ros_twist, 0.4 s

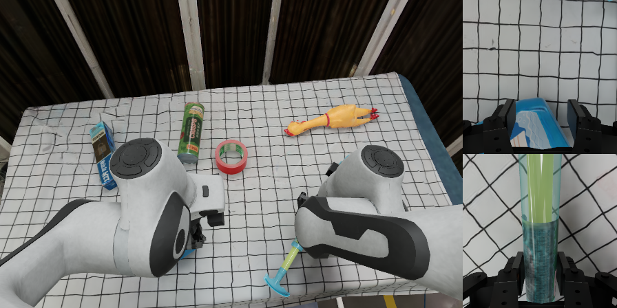R 339 -204 101, 1 11 -99, -63 -77 -9, 26. L 322 75 189, 0 -16 -99, -100 0 0, 46. Camera 120 20 851, 50 -4 -87, -8 -100 0

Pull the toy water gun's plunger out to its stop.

right_twist: {linear: {x: -0.028, y: -0.011, z: -0.038}, angular: {x: 0.08, y: 0.10, z: -0.71}}
right_gripper: {position: 0.000}
left_twist: {linear: {x: -0.006, y: -0.092, z: -0.065}, angular: {x: -0.09, y: 0.00, z: 0.00}}
left_gripper: {position: 0.046}
